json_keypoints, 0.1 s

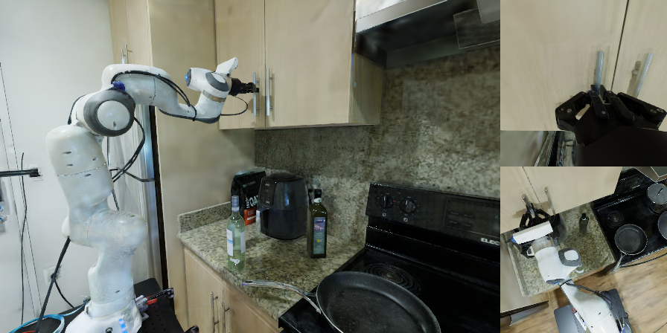R 661 107 762, 100 5 -1, 5 -100 0, 18. Camera -39 -740 550, 61 78 -14, 79 -62 -2
{"arm": {"points": [541.1, 101.1, 762.2, 660.0, 126.2, 761.6, 661.9, 88.0, 761.5]}}

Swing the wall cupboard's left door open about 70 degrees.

{"arm": {"points": [545.5, 103.7, 765.6, 664.9, 119.5, 765.2, 665.9, 99.6, 765.3]}}
